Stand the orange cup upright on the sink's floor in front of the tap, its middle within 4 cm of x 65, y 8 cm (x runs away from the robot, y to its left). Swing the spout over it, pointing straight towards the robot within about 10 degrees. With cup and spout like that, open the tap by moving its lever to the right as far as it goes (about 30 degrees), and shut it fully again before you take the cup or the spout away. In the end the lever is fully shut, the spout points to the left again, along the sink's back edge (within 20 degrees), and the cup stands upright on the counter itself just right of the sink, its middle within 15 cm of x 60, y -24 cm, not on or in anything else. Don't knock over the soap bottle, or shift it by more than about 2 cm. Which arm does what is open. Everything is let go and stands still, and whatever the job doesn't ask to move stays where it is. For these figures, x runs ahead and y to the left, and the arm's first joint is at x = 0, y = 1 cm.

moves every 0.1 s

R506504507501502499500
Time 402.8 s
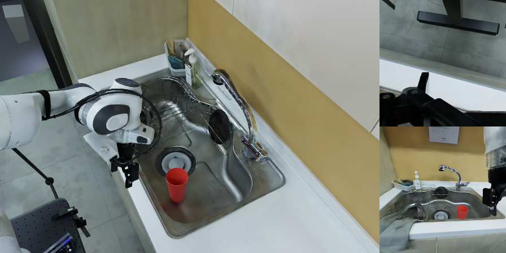C549 R447731391485594469435514575088e381623331

R513509513501505498500
R522515523502509496491
R530519532502511495491
R532519534502511495493
R535520536502512494494
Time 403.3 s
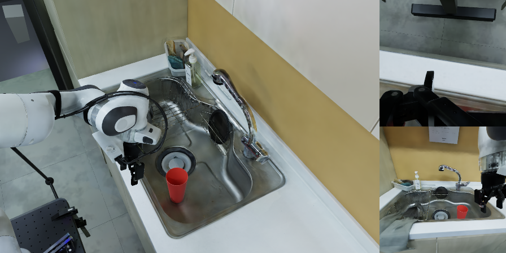C549 R452737398486595473444514581078e387624335

R537521537502512493494
R539521538501512493495
R531516530501509495500
R531516531501509495493
R533517533501510494493
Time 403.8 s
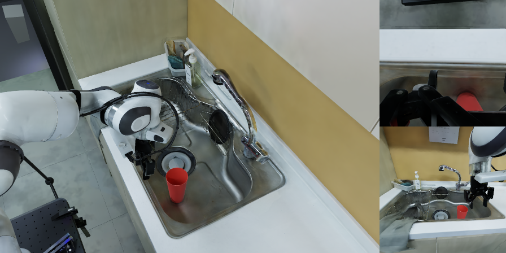C549 R461743407487597477454515588072e397627342

R536518536502512493494
R530514530501509494500
R530517531501509494494
R532519533501510494494
R534521537502511493495
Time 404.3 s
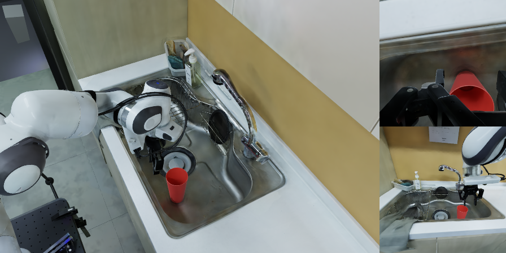C549 R472750418491598481468515594059e407631348

R528517531501509494500
R529521531501508494496
R530523531501509494500
R533526533501510493500
R528522527501508494500
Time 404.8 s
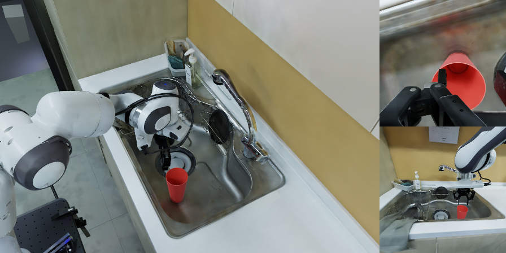C549 R480758427494599484480514597055e415637355

R526523525501507495500
R524521522501506496500
R522519520500505495500
R521517518500504495500
R518514516500503496500
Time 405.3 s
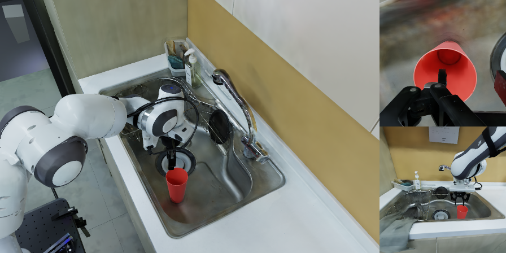C549 R485766433496599486487514598055e420643360

R515510513500503496500
R514508511500502496500
R513507509500502496500
R512507509500502497500
R512507509500502497500
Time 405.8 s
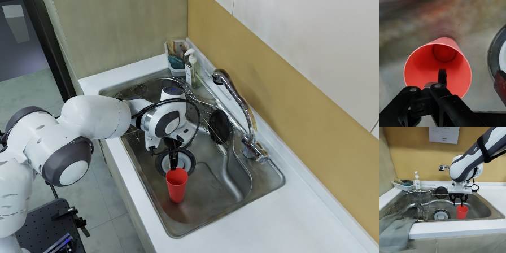C549 R487769435496599486489513598055e423646362

R512508509500501497500
R511507508500501497500
R510504507500501497500
R509502506500501497500
R509500506500500496500
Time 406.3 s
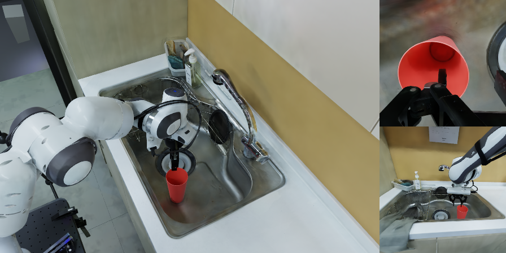C549 R488772436496599486490513599055e424648363

R508499505500500496500
R508499505499500497500
R506500504
R504500503
R503501501
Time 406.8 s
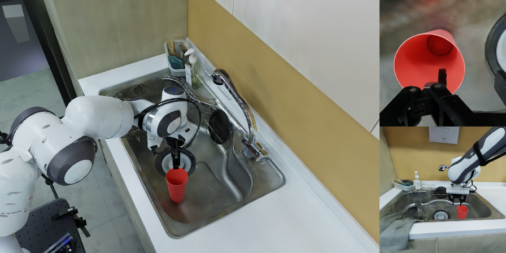C549 R490771437499599486490514599055e424648364

R501500499
hold
R499499498
R498499498
R498499498
R498499498
R498499498
R498499498
R499499499
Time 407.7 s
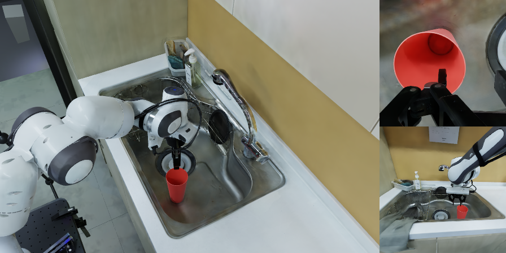C549 R490772437499599486490514599055e424649365

hold
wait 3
R500507498500500500494
R500515497500500500494
R500527494500500499489
R501537493500500499494
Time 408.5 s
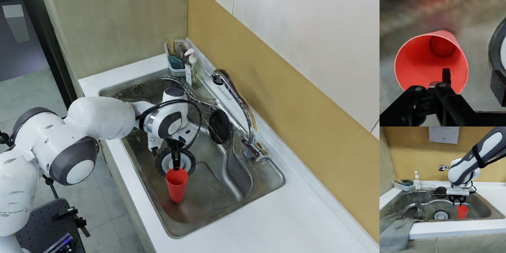C549 R490773436499599485490515598047e424649365

R502538494501500499492
R503535496
R503524498502501498484
R503514500502501498488
R502507501502500498464
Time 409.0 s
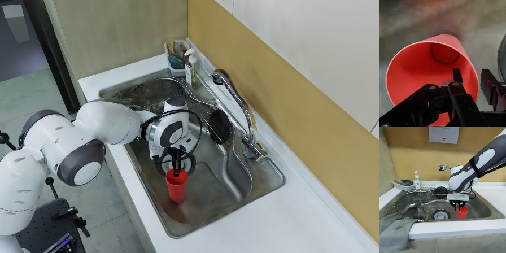C549 R490784434498599483490517598026e427653367

R502504502502500498473
R502504502502500498475
R502504502502500498485
R501504501502500498495
R500503500
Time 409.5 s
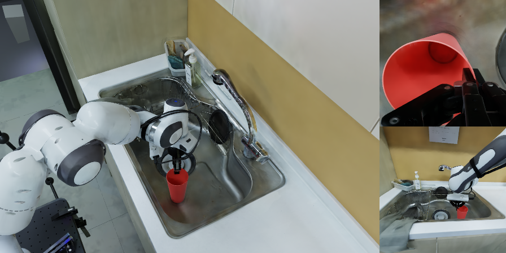C549 R491784435499599485490515598004e427653367

R499503499
R499503498
R498503498
R498503498
R498503498
R498503498
R499493498
R499484498
R506476497
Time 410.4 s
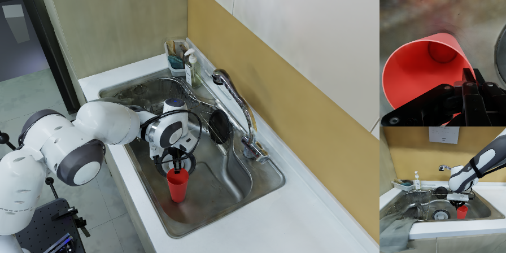C549 R491783435500599485491515598004e427653367

R514469495
R527472492
R537478490499500500496
R534486491
R534494492
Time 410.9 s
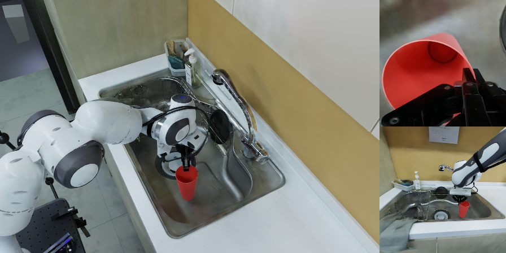C549 R502776433504599486493514599004e428652365

R532501495499498503496
R530505497499498503496
R524510499499498503496
R517512500499498503496
R512512501499498503496
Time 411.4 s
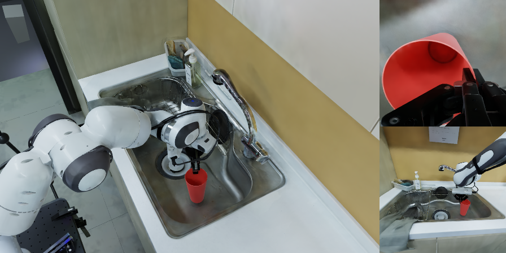C549 R510779431504599487493514599004e432657366

R509511501499498503496
R508506501499498503496
R506505501499497502496
R505505501499497502496
R505506501499498502496
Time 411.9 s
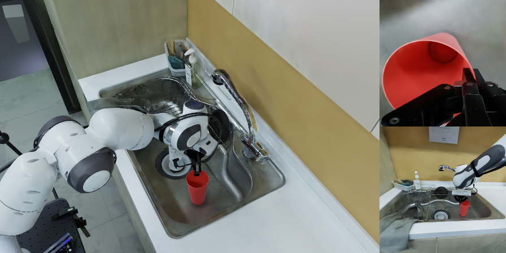C549 R511782431504599486493514599004e433659367

R505508501500498502496
R505506502
R505503502
R504503501
R504503501
R504503501
R504503501
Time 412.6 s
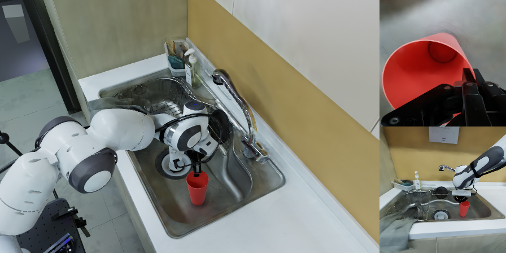C549 R511783431503599486493514599004e434660367

R504503501
R503503501
R501503500
R499503500
R497503500
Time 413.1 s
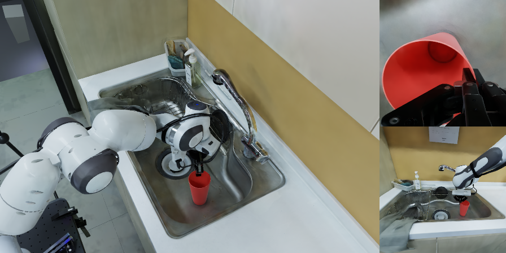C549 R513783432504599486491514599004e435661367

R497503500
R496503499
R496503499
R496502499500500502540
R496501499500500502540
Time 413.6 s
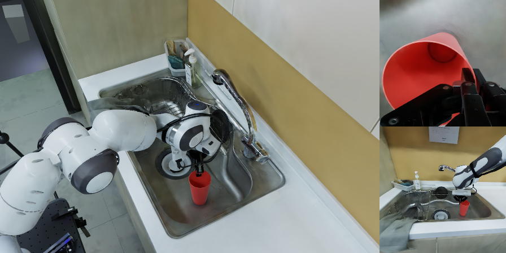C549 R513784432503599486491515598011e435662367

R496499499500501502538
R497494501500501501528
R497481505501501501521
R496470506501500500511
R495452509501501500507
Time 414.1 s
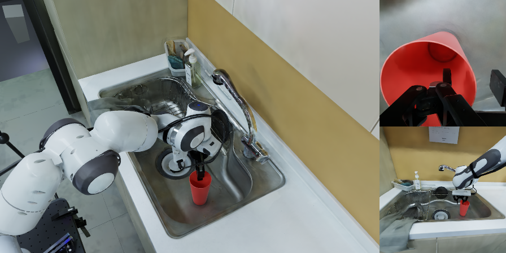C549 R514784432503599486491515599046e435662367

R492437510501502501505
R493424514505506500509
R494417519508509499506
R495419522512514498509
R496424522514517497500
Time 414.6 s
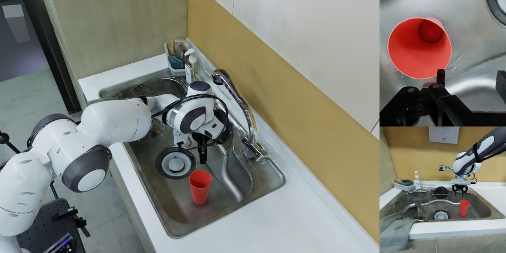C549 R517760439506600494498506600059e431655365

R497430523516519497507
R498433523517520496500
R499434525518521496509
R500435526518521495500
R500435527518521495508
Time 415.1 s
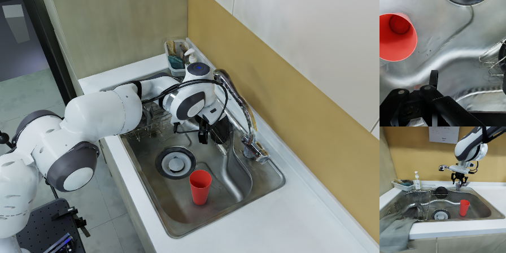C549 R520738449512599511519486597070e426648361

R500434527519521495500
R500434527519521495509
R500434527519520495500
R500434528519520496508
R500435528519520496500
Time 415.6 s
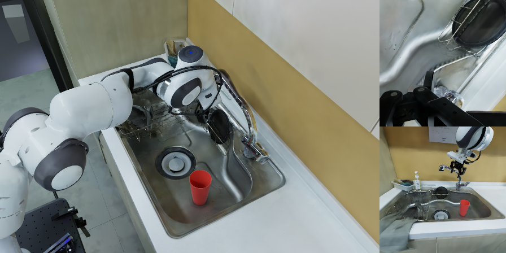C549 R524716459524593528538464585081e422643359

R503437530519520496508
R506440531519521495500
R512450533518520496500
R516459535517519496500
R514472527513514497500
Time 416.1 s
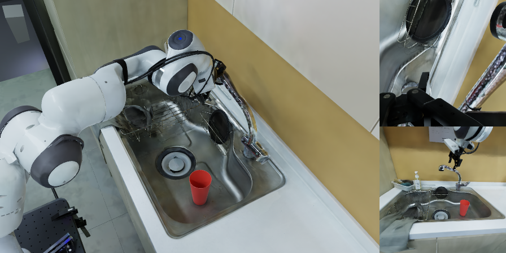C549 R529699470536584539552447566087e420643360

R520487530511512497500
R526498533510511497500
R524500529508509497500
R524509529506507497500
R524515528505505497500
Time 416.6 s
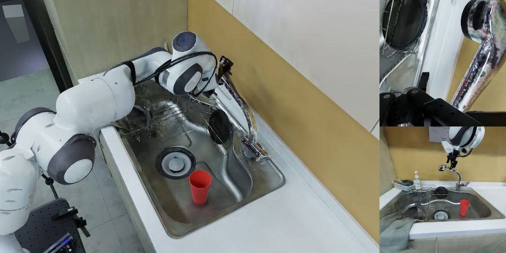C549 R536702478541581543557441557087e425651366

R524519528504504497500
R524521527503504497500
R521517525503503498492
R518512522503503497492
R511502516503503498481
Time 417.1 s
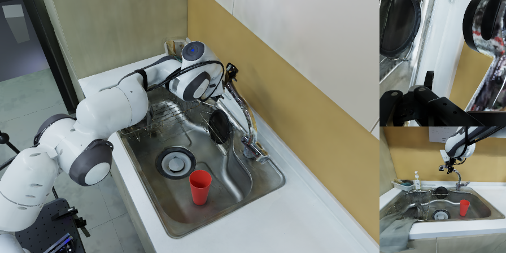C549 R543714485541580543557440556077e431663372

R504494510502503498487
R494488500498499497485
R483492492494494497495
R474492482489489495493
R465495473485485495500
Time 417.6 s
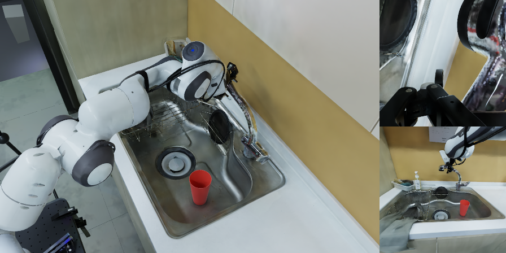C549 R544712485544579543550439562059e431663373

R457496464483483496500
R453497457482482497500
R452498451482481498500
R452499446482480499500
R454499442481480499500
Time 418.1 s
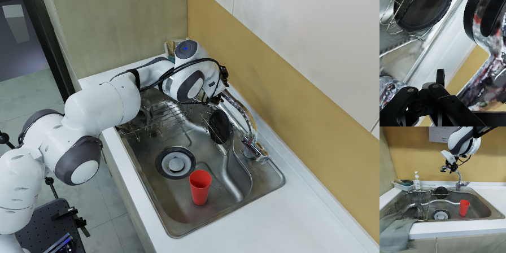C549 R536712475540583537530449581058e426652366

R457500438481480499500
R461501435481480500500
R465501432481479500500
R470502430481479500500
R474503429481479501500
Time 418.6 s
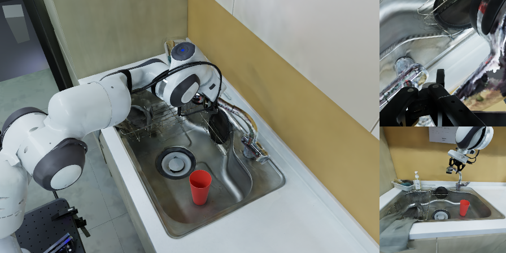C549 R530711461535588531504465594058e421643358

R479503429482480501500
R483504429483480502500
R488504430484479502500
R491505432485480503500
R491505445488485503500
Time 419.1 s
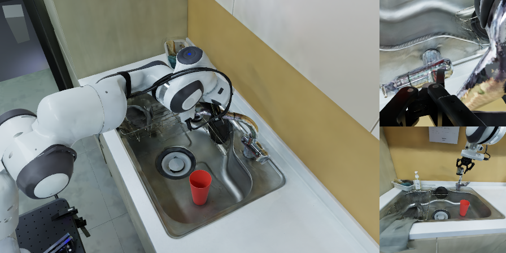C549 R530710445530592524480481596058e419638351

R493505451490488503500
R494505457491489503500
R495505459492490503500
R496505461493492503500
R495505465494494504500
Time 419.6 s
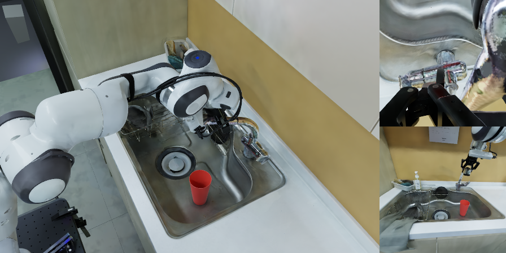C549 R532710434527594520466490593058e419637349

R495505468495495504500
R495505471495496504500
R495505472495496503500
R495505473495497503500
R495505473496497503500
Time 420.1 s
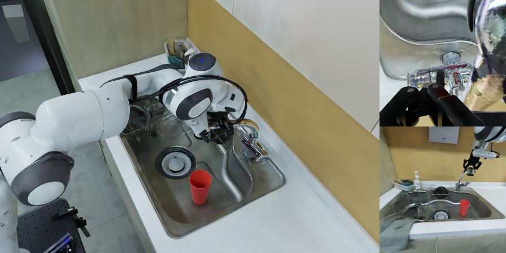C549 R533710431525595519461492592058e420637348

R494505475496498503500
R493504477496498503500
R492504480497499503500
R492504481497500504500
R491504481497500504500
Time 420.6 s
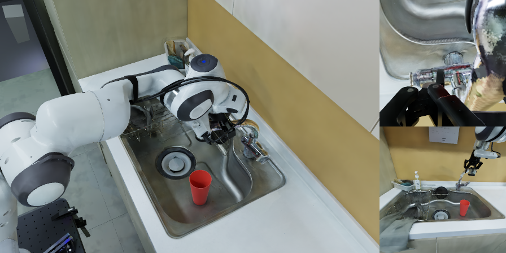C549 R534710429525595519459493591058e420637347

R491504482497500504500
R491504482497500503500
R491504483497500503500
R491504483497500503500
R495502491497500503517
R499500500497500503517
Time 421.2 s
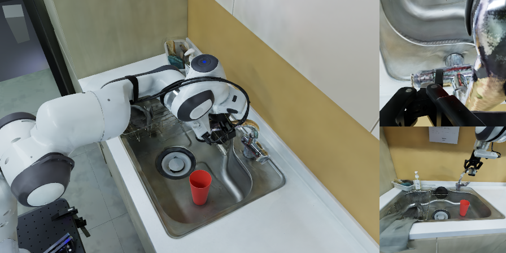C549 R534711428524595518459493591065e420637347

R498490499498500503517
R497477500499500501507
R491460497499500500508
R486447494499500500506
R488447488500498500506
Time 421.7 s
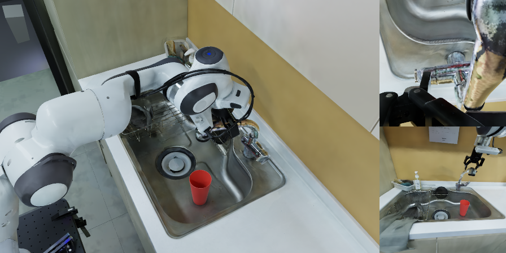C549 R535704427523596516459494591084e421638347

R492451483501497499500
R504467476504495499500
R514482470506493499500
R513491474506494499500
R519497476507493498493
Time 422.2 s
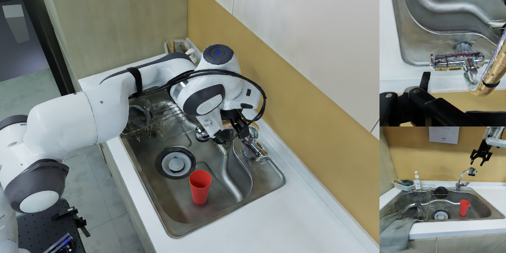C549 R539695418523595520454492588085e420636344

R522500480508493496493
R527504480509492496494
R529513483509491495500
R531520488510491495500
R526519495509492495500
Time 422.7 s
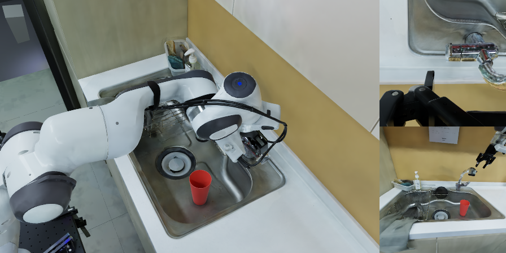C549 R552701408524592531444487582078e426639340

R521525506508493496495
R518527514508494496495
R517530520508494496500
R517532523508495496500
R517533523507495496500
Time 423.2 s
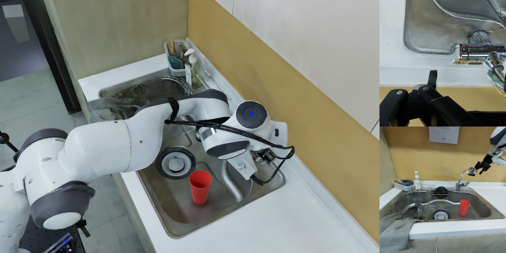C549 R559715411523589539437483576072e434645340

R517532523507495496500
R517530525507496496500
R518530526506497497500
R515520522505498497500
R514517523505499497500
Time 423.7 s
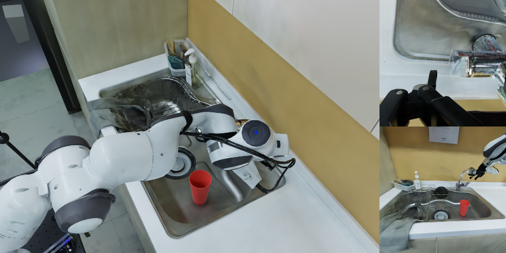C549 R564731416523587544433482572072e441653342

R513516523504499497500
R512516525504500497500
R512516525503500497500
R511514524503500497500
R511512523503500498500
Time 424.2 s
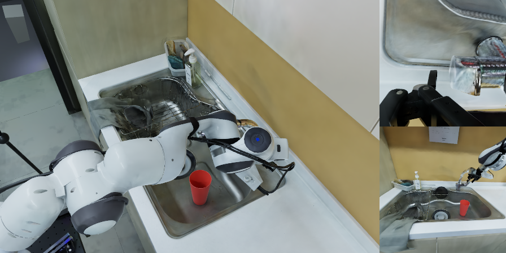C549 R567741422522586545432480571072e446661345

R510504516502501497489
R509497511502501497489
R510492502501501497465
R512489494501500497473
R516491489502499498464
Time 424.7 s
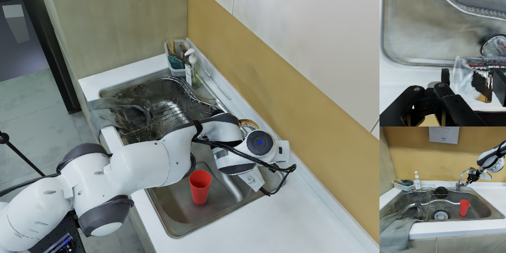C549 R571744423523586546432480571044e449665345

R518494485504497500474
R518498487506495502481
R518498489507494503491
R515496493506495502500
R514494496506496502500
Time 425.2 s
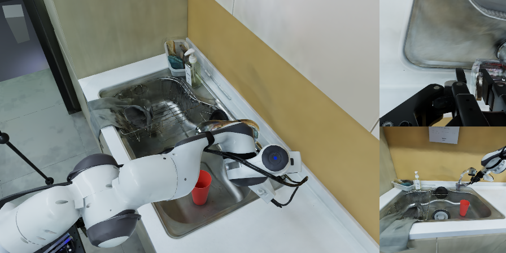C549 R576747417518584551429476566020e453672342

R513493499506496501500
R513493499505497501500
R513493498504498500500
R516494497504499499500
R518495495504499498500
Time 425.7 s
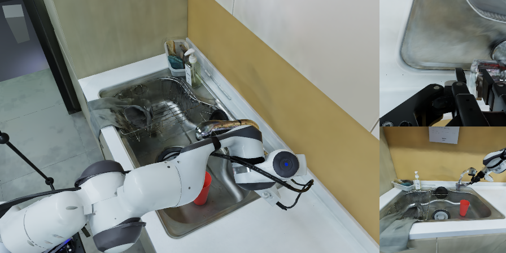C549 R576747417512583554427470562020e455677341

R520496493504499498500
R522497492504500497500
R523497491504501496500
R523497491503502495500
R523497491502503495500
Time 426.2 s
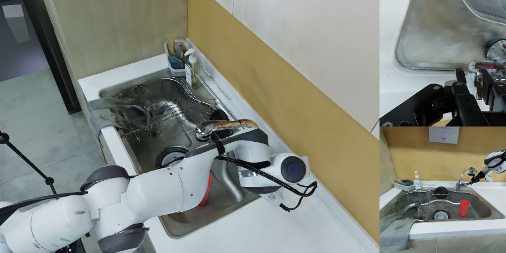C549 R576747417506581558426465557020e457683342

R523497490501504494500
R523497490500504494500
R523497490500505494500
R523497490500505494500
R523497490500505493500
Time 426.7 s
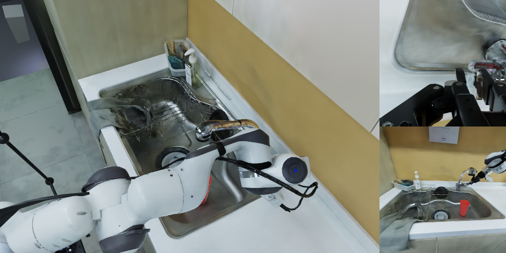C549 R576747417506581558426464557020e458684342

R523497490500505493500
R511492497500505493500
R498488504500505493500
R494486506500505493500
R487484506499504495500
R480482507499503497500
R475480509498502498500
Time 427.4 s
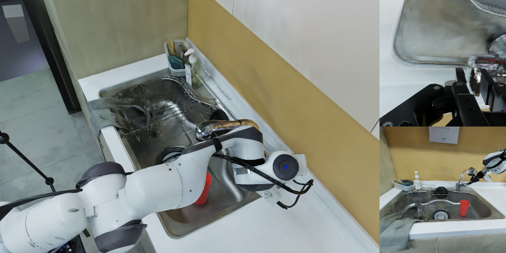C549 R576746419513581558426469560020e456678341

R472479510498503498500
R471479511496505498500
R470479513495507498500
R468480516494507498500
R467481519494507498500
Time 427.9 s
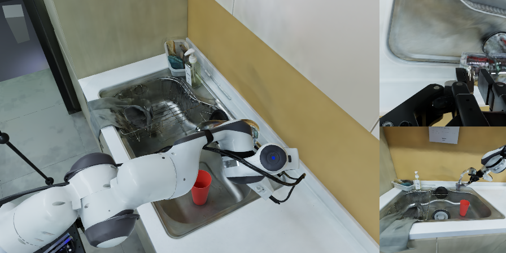C549 R573743421519582554428474564020e452669342

R468483521495506498500
R469486523496505499500
R472488521497504499500
R474490521497503500500
R475492520497503500500
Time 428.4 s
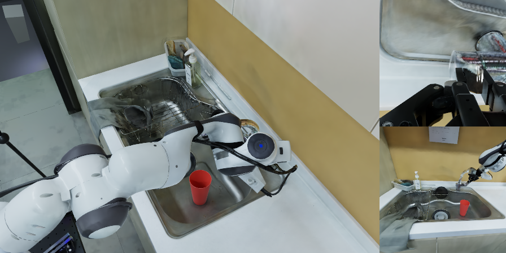C549 R569741423522584550430478568020e448663344

R476493520498503500500
R476494521498503499500
R474494524
R473494525
R473494525
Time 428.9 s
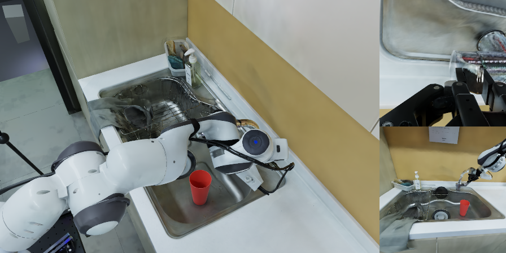C549 R569741424526584547431481570020e447661345

R473493525
R473493525
R473493525
R473493525
R473493525
R473493525
R473493525
R483496515500501502528
R493498506500501502528
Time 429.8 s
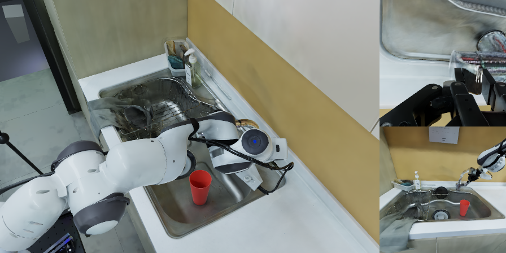C549 R568741424526584547431481570028e446661345

R492490500500501502529
R493480491500501502520
R490465482500501501517
R486451475499501501508
R477437473498502502512
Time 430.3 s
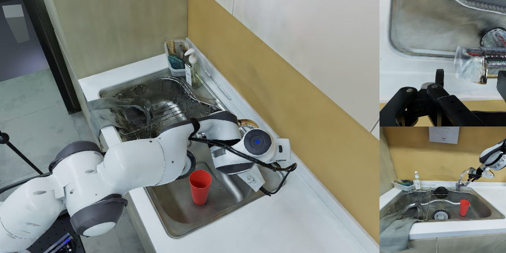C549 R570736420526584547432481571060e445659343

R467429472497504503506
R458425473496506504510
R461445480497506504505
R458446478495507505500
R455447477494509505505
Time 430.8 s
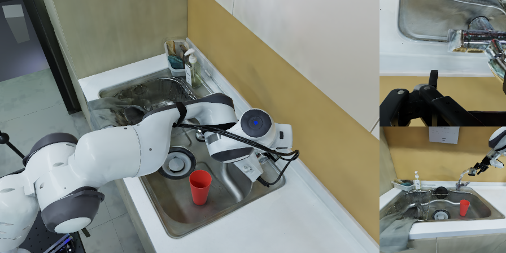C549 R564715414526585545435481573071e437647340

R452440476493511505505
R444441485491513505509
R437444495491515506500
R437460508491515506507
R439475516491514505500
